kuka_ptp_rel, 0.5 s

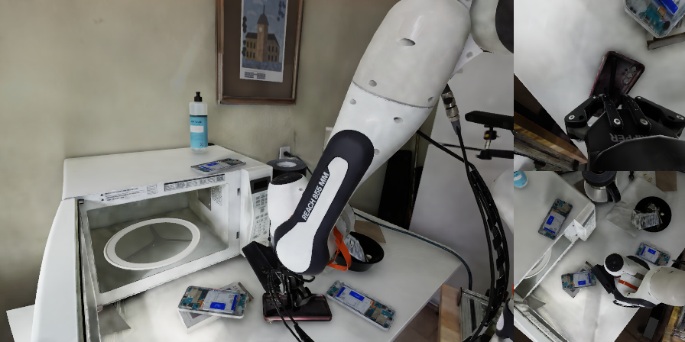R joints 56 27 -37 -144 25 158 117, 422 75 19, -7 -12 -99, 86 -51 0, 24. Camera 197 550 524, 57 -76 -29, -79 -61 4

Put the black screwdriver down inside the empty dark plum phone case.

PTP_REL {A1 15.78, A2 -12.76, A3 -19.23, A4 -2.21, A5 -16.63, A6 -8.66, A7 10.82}
GRIP(70.2)
